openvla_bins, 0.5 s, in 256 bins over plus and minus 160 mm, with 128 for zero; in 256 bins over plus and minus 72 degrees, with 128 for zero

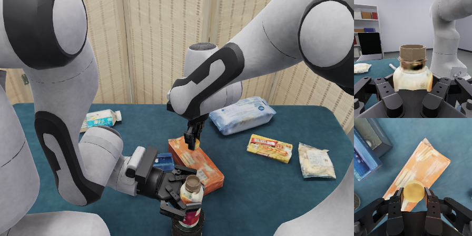R 56 74 923, -2 77 63, 41 -57 71, 37. L 59 194 698, 96 26 -12, -26 63 -73, 42. Camera 774, 3 -76 -65

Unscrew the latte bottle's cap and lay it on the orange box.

128 136 135 129 128 128 0 126 142 138 128 128 128 7
